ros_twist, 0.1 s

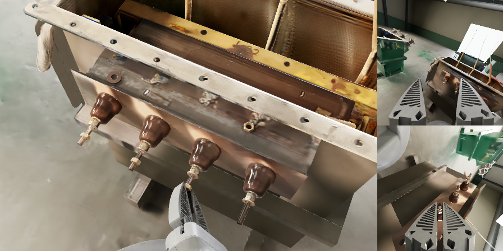R 466 -11 766, 84 20 -50, 26 65 71, 15. L 353 263 976, 93 0 -37, 13 -94 32, 119. Camera 246 -39 1433, 47 5 -88, 10 -100 0

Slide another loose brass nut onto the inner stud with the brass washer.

right_twist: {linear: {x: -0.002, y: -0.001, z: -0.011}, angular: {x: -0.01, y: -0.01, z: 0.07}}
right_gripper: {position: 0.028}
left_twist: {linear: {x: 0.000, y: 0.000, z: 0.000}, angular: {x: 0.00, y: 0.00, z: 0.00}}
left_gripper: {position: 0.119}
